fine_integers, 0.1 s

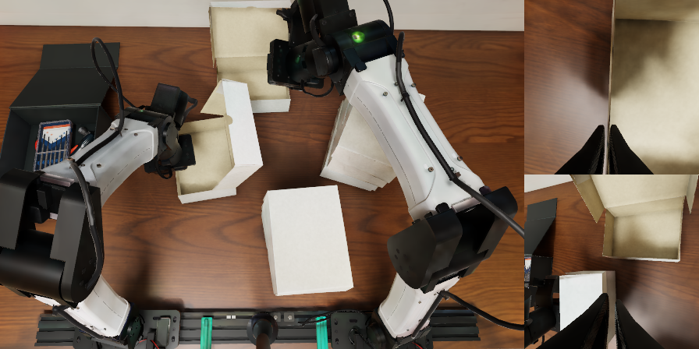R 457 -22 242, 39 45 -80, 17 -89 -42, 3. L 347 190 40, 14 2 -99, 19 -98 0, 2. Camera 66 13 790, 33 -3 -94, 1 -100 3
45721,-2150,24206,-26120,-1088,-5913,328,34731,18977,4019,-31107,-3002,-2185,220

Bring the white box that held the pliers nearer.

45809,-2340,24689,-26242,-1049,-6156,328,34693,19078,4271,-31073,-3076,-2351,96
